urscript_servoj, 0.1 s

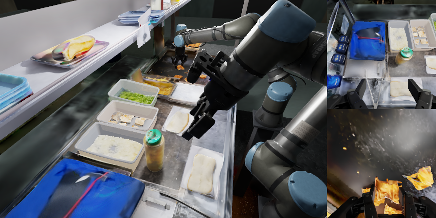R joints -111 -134 -66 -72 92 25, 658 -704 49, 0 0 -100, -73 -68 0, 50. L joints -46 -54 -110 -86 71 40, 376 362 395, 49 -1 -87, 0 -100 2, 88. Camera 321 747 740, 25 -76 -60, -95 -31 0
servoj([-1.9458, -2.3319, -1.1515, -1.2486, 1.5983, 0.4348]) # right
rq_move(108) # right
servoj([-0.8005, -0.9454, -1.9114, -1.4962, 1.2475, 0.6920]) # left
rq_move(0) # left

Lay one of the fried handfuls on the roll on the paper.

servoj([-1.9344, -2.2921, -1.1908, -1.2469, 1.5987, 0.4520]) # right
rq_move(110) # right
